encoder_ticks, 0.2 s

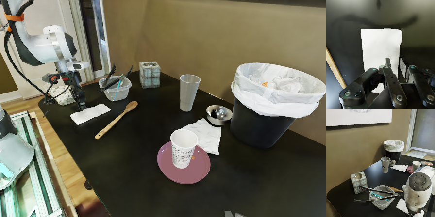R joints 46 27 -1 -143 -34 156 73, 282 262 31, 2 -29 -96, -7 95 -29, 26. Camera 120 -491 501, 56 61 -56, 76 -64 5
2575,2359,2036,417,1663,3827,2878,26

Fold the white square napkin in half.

2572,2352,2038,412,1665,3827,2874,26
